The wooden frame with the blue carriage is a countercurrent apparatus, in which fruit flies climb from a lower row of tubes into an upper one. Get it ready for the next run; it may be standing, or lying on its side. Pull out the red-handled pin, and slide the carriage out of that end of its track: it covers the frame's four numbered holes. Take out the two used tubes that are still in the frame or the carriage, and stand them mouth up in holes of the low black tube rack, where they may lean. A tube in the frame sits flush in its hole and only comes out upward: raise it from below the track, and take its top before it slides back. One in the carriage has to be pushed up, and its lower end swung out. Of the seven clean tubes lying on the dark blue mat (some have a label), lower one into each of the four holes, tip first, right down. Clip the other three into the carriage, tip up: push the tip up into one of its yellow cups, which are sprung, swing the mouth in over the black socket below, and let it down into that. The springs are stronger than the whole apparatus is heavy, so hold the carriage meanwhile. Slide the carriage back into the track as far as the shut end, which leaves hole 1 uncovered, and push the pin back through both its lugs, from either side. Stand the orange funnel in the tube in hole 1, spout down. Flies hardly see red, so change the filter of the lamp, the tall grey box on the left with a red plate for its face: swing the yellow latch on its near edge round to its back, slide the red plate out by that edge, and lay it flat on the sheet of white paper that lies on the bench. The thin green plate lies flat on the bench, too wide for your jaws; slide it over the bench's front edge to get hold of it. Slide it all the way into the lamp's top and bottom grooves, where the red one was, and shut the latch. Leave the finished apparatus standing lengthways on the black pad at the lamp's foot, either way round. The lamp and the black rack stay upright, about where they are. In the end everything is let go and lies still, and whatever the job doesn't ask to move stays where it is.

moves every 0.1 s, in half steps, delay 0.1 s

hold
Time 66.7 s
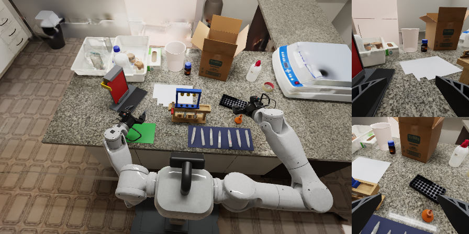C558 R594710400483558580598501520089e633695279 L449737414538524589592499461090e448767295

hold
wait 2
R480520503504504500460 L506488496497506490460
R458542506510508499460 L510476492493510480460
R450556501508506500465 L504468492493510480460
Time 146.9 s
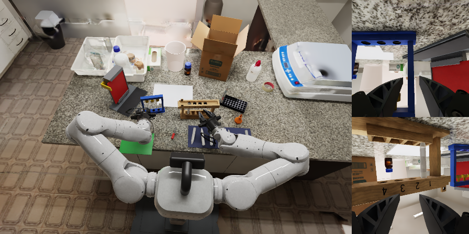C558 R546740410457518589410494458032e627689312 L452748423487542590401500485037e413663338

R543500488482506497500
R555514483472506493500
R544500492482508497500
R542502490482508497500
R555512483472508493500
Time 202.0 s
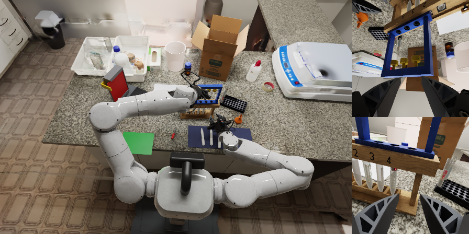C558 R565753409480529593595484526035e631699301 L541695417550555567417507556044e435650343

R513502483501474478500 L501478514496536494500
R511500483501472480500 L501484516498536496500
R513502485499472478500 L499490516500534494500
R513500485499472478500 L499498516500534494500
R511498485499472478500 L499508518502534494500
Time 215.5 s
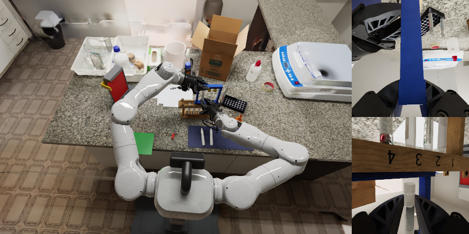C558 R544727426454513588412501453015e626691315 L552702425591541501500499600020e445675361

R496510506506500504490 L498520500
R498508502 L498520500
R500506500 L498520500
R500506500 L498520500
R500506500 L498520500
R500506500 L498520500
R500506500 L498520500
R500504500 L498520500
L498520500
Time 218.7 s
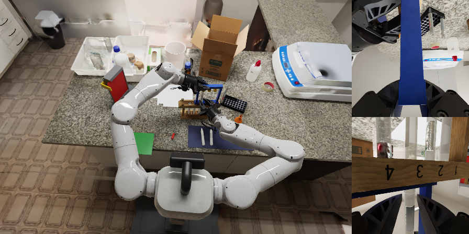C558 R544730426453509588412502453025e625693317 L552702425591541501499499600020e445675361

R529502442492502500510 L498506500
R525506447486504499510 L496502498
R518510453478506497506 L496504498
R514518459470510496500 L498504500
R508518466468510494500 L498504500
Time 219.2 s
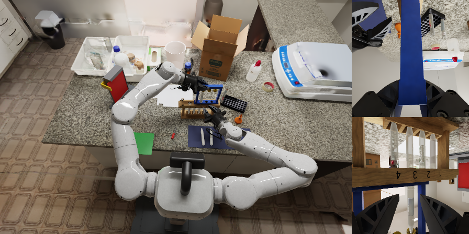C558 R551733413458523588410497457034e631693303 L552702425591542501499500600020e445675361

R504518468468510494500 L498504500
R506516468468510494500 L498504500
R504518466466508494500 L498504500
R506518470468510494500
R504518470468510494500
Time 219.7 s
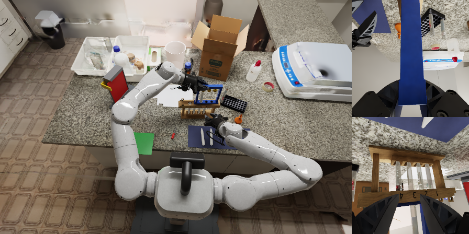C558 R553740405467551580406491467034e631691299 L552702425591542501499500600020e445675361

R502520468466508492500
R504518470466510492500
R507518472468510492500
R507520472468508492500
R509522472466510492500
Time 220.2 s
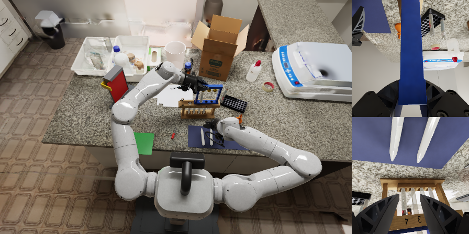C558 R556747394480579558402488482034e629685306 L552702425591542501499500600020e445674361

R509522472466510492500
R507522472466510492500
R509522472466510492500
R508524470466510492500e478488537
R510524469466510492500e478490537
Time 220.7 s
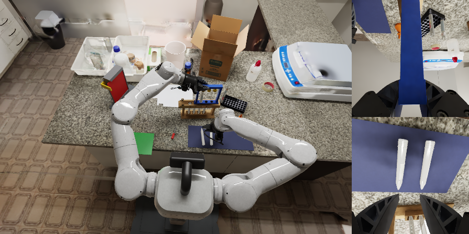C558 R558754385490595530401491496034e624679314 L552702425591542501499500600020e445674361

R503514484480506495500
R505512488484504495500
R505518480478506495500
R505518482478506495500
R503510490488504497500
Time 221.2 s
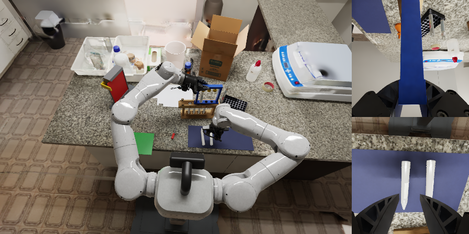C558 R559758380495600508400495504034e619677321 L552702425591542501499500600020e445674361

R504508492490504497500
R503510490488504497500
R503510490488502497500
R503508490490502497500
R504508492490502497500
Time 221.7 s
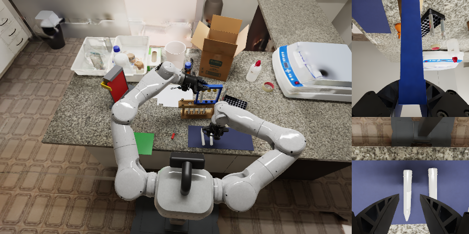C558 R560760377498600498400498507034e617675324 L552702425591542501499500600020e445674361

R503508490490502499500e485480511
R504508492492502498500e484478509
R504504498
hold
hold
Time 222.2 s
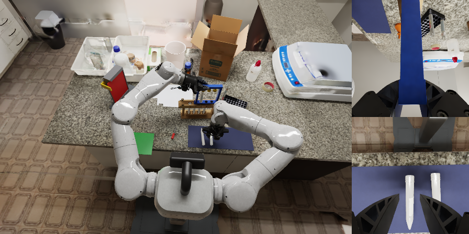C558 R561762375499600492400500509034e614673326 L552702425591542501499500600020e445674361

hold
R500520498
R500542496
R500546492
R500538492
R500524494
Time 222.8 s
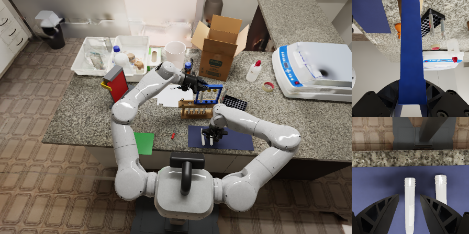C558 R561769375499600492400500509034e614675327 L552702425591542501499500600020e445674361

R500516494
R498508498
R498504498
R500502500500500500466
R500502500500500500466
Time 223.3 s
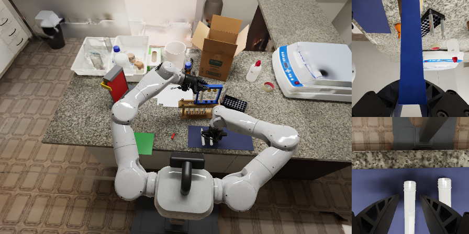C558 R561772374499600492400500509027e614677328 L552702425591542501499500600020e445674361

R500502498500500500481
R500502498500500500486
R500500500500500500486
R500500500498500500486
R500472498500500500490
R500446494504500500490
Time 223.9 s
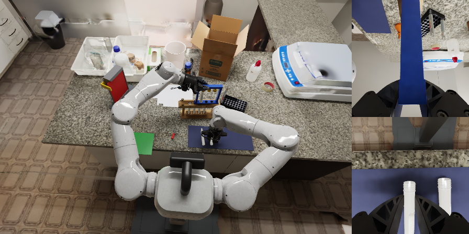C558 R561771374499600491400500509015e614676328 L552702425591542501499500600020e445674361

R496440508514494503490
R497448518520492505490
R495458528526490507490
R494466536532486506490
R494470536534484506490
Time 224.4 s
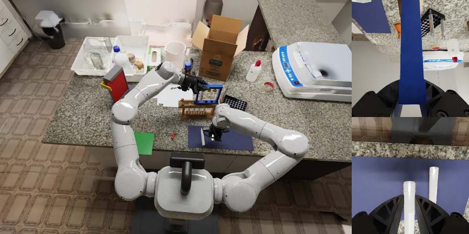C558 R560759378496600508400496502015e619674320 L552702425591542501499500600020e445674361

R494472536536484508490
R494472536536486508490
R494472534534486508490
R494472534534486508490
R496474534534486508490
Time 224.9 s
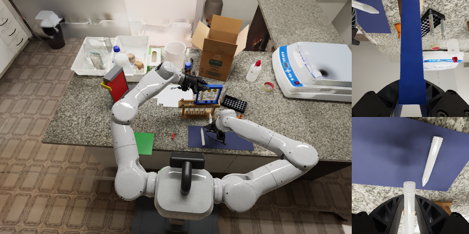C558 R559752389487591540401492485015e626680311 L552702425591542501499500600020e445674361

R496474534532486508490
R496474536532486508490
R496472536534486508490 L500506500
R498474534534486508490 L500510500
R498476534534486508490 L500514500
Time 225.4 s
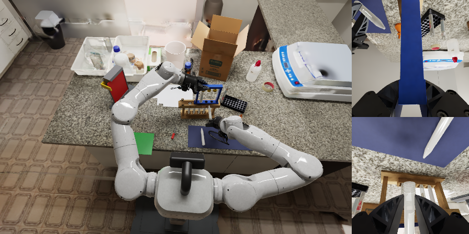C558 R557744399473572564405493468015e630688302 L552702425591542501499500600020e445674361

R498478534532486508490 L500518500
R500480536532488506490 L500522500
R504480538530490506490 L500526500
R502486538522490505490 L500526500
R504488540516494503490 L500524500
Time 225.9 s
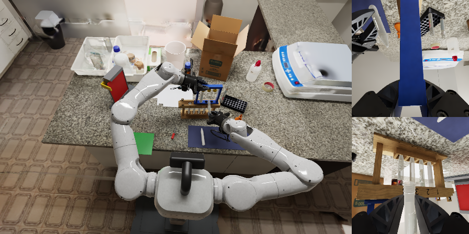C558 R555738409460547578411499455015e632692298 L552702425591541501500499600020e445675361

R503494528508498502490 L500524500
R501498522 L500524500
R501498526 L500524500
R499496526 L500524500
R501494522 L500524500
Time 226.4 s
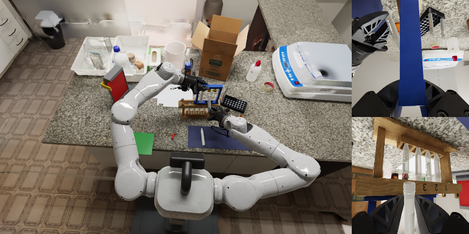C558 R556737416458543580412500453015e631691302 L552702425591541501500499600020e445675361

R501494514 L500524500
R501492512 L500524500
R501490510 L500524500
R501488510 L500524500
R501488512 L500524500
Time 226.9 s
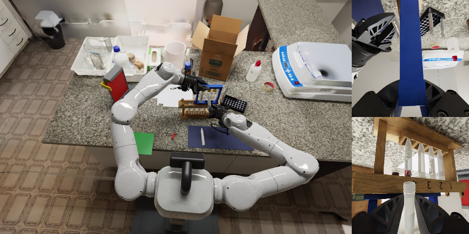C558 R556735419458543580412500453015e630690305 L552702425591541501500499600020e445675361

R501488510 L500524500
R500492506 L500524500
R500496504 L500524500
R500496504 L500524500
R502496502 L500524500
R502496502 L500524500
L500524500
L500524500
L500524500
L500524500
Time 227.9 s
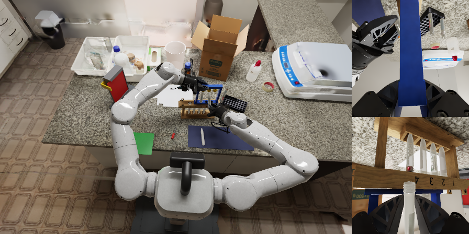C558 R556734420458543580412500453015e629689306 L552702425591541501500499600020e445675361

R498492498502500500490 L500524500
R496486496 L500524500
R496480498 L500524500
R498478500 L500524500
R500478502504500502490 L500524500
R498478502506500504490 L500524500
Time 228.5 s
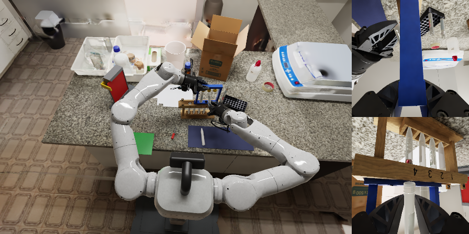C558 R555730420458542580412500453015e629689305 L552702425591541501500499600020e445675361

R498478504508500504490 L500524500
R496474504508500504490 L500524500
R496480504506500502490 L500524500
R498486502 L500524500
R498490502 L500524500
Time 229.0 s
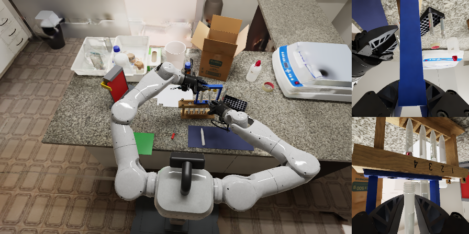C558 R555727421457539582412500453015e630689305 L552702425591541501500499600020e445675361

R498490502 L500524500
R498490502 L500524500
R498490502 L500524500
R498492500 L500524500
R498496500 L500524500
L500524500
L500524500
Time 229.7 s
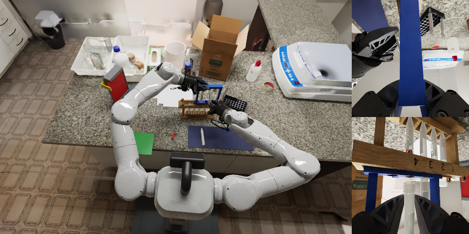C558 R555726421457538582412501453015e630689305 L552702425591541501500499600020e445675361

R494502508510500507490 L500524500
R491506514521500511490 L500524500
R495506510512500507490 L500524500
R495506510510500505490 L500524500
R495506512514500507490 L500524500
R495508512514500507490 L500524500
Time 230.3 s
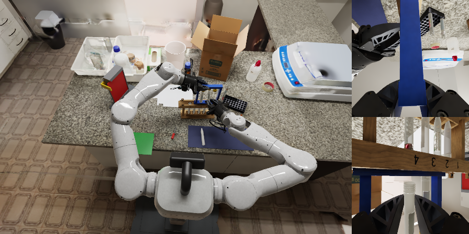C558 R553727424455523586412500453015e629691307 L552702425591541501500499600020e445675361

R495508512512500507490 L500524500
R495508512514500507490 L500524500
R495508512512500507490 L500524500
R498510506506500504490 L500524500
R500508502 L500524500
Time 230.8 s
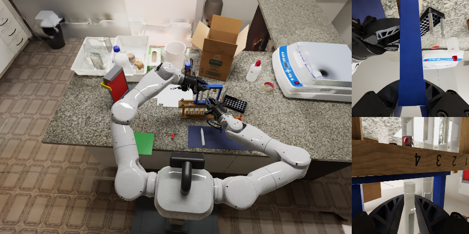C558 R552727426453508588412500453015e628693312 L552702425591541501500499600020e445675361

R502508500 L500524500
R502508500 L500524500
R502506500 L500524500
R502506500 L500524500
R502506500 L500524500
R502504500 L500524500
L500524500
L500524500
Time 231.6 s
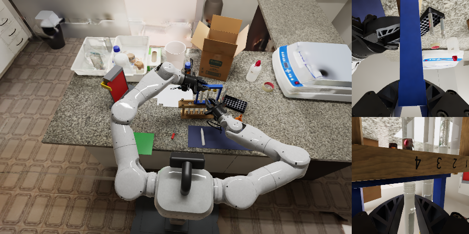C558 R552728426453508588412500453015e627693312 L552702425591541501500499600020e445675361

L500524500
R500504502 L500524500
R500506502 L500524500
R500510502 L500524500
R500512500 L500524500
R500510500 L500524500
R500506500 L500524500
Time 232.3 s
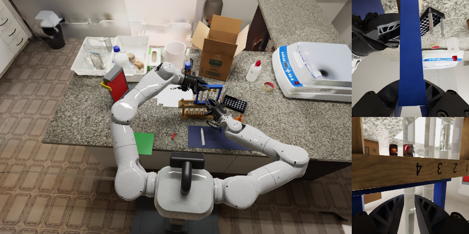C558 R552729427453508588412501453015e627694313 L552702425591541501500499600020e445675361

L500524500
L500524500
L500524500
L500524500
L500524500
L500524500
L500524500
R500502500500500500514 L500524500
R500502500500500500510 L500524500
R500502500500500498507 L500524500
L500524500
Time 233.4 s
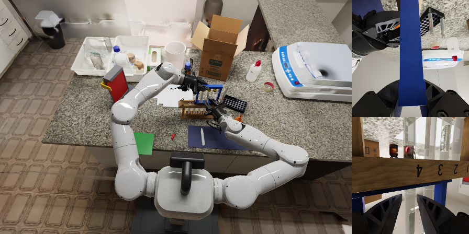C558 R552730427454508588412501453025e627694312 L552702425591541501500499600020e445675361

L500524500
L500524500
R513498473 L500518500
R527496447 L500514500
R529502442492502500510 L500508500
R521506447486504499510 L500502500
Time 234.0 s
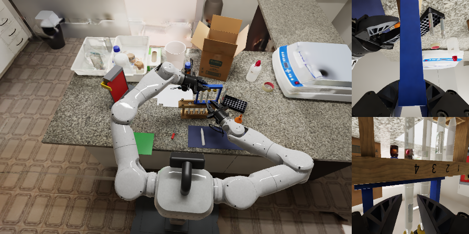C558 R555730420454509588412501453026e630694306 L552702425591541501500499600020e445675361

R506510454480504495506
R500518460472508493500 L500504500
R492516464468508494500 L500504500
R488516467468508492500 L500504500
R488516469468508492500 L500504500
